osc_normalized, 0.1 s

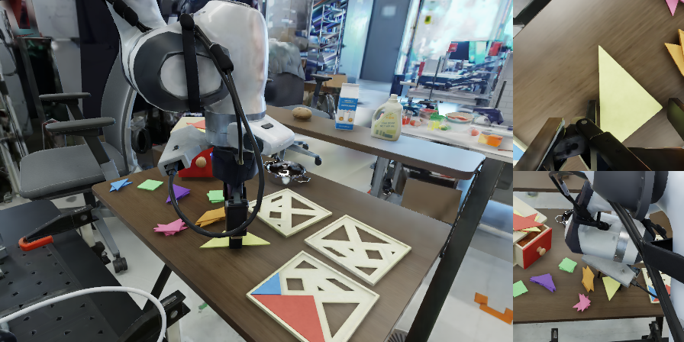R 526 -26 10, -1 0 -100, 59 81 0, 70. Camera 249 -348 318, 65 64 -41, 71 -70 4

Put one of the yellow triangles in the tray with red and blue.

[0.000, 0.000, 0.000, 0.000, 0.000, 0.000, -0.50]
